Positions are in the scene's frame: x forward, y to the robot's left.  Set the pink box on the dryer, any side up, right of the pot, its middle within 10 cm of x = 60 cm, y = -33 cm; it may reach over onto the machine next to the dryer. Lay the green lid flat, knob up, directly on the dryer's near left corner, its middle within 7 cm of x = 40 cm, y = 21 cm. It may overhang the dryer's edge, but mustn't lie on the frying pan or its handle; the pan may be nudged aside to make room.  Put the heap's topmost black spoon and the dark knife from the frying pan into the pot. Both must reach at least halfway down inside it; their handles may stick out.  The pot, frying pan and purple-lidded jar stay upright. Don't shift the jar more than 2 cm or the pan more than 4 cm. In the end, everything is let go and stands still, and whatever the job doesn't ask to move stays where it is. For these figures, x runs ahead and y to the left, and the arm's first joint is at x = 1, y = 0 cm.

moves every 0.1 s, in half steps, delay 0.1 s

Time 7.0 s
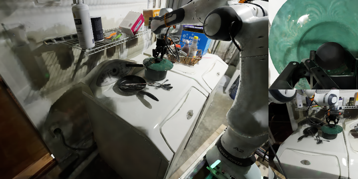C536 R551606488500600500420500439053e589518376

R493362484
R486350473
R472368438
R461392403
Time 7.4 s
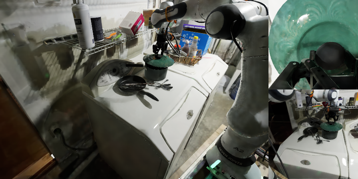C536 R549596486499600499421499439053e589516373

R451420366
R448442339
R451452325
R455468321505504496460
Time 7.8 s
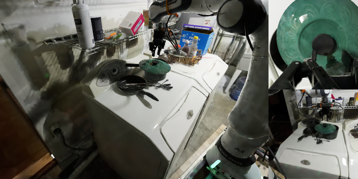C536 R538587466498600498421497438038e592508360

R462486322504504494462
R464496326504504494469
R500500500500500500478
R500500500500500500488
